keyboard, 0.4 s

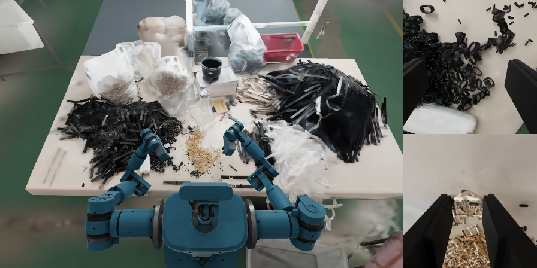R 167 1342 675, -17 99 0, 5 1 -100, 22. L -206 1261 608, 19 98 10, 47 0 -88, 60. Camera 1396, 1 86 51, 100 -1 0

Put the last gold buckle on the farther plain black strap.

R> a80 r7 s62 e1 j1 x6 L> x1
